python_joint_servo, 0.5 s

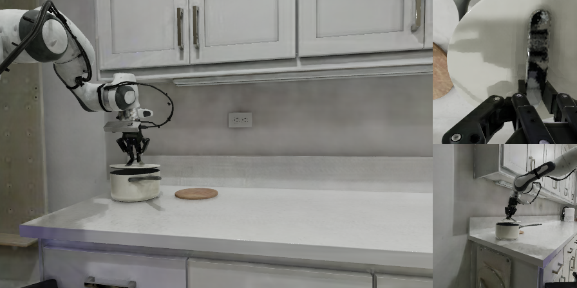R joints 24 14 18 -103 -3 132 -2, 521 451 164, 18 20 -96, -69 72 2, 22. Camera 108 -673 276, 59 80 -5, 80 -59 -1
arm.servo_j([0.411, 0.246, 0.317, -1.793, -0.057, 2.296, -0.040])
arm.gripper.move(0.022)

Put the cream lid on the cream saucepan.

arm.servo_j([0.433, 0.275, 0.309, -1.767, -0.100, 2.281, 0.009])
arm.gripper.move(0.000)
